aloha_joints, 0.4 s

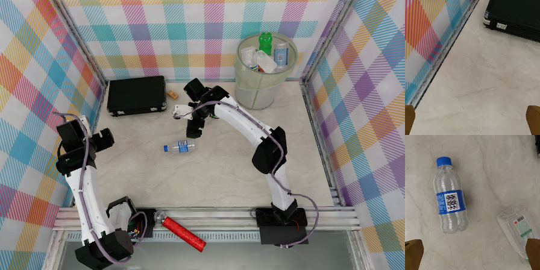R joints 43 122 122 -67 -12 -45, 343 62 186, 14 42 -90, 99 -3 14, 85. L joints 25 50 59 -53 1 0, 235 415 253, 65 30 -70, 42 -91 0, 92. Camera -159 -1 970, 50 1 -87, 0 -100 -2
[0.445, 0.873, 1.037, -0.930, 0.013, 0.006, 0.99, 0.753, 2.132, 2.135, -1.165, -0.213, -0.781, 0.91]

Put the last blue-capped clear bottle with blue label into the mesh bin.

[0.445, 0.873, 1.037, -0.930, 0.013, 0.006, 0.99, 0.784, 2.259, 2.221, -1.279, -0.248, -0.820, 0.93]
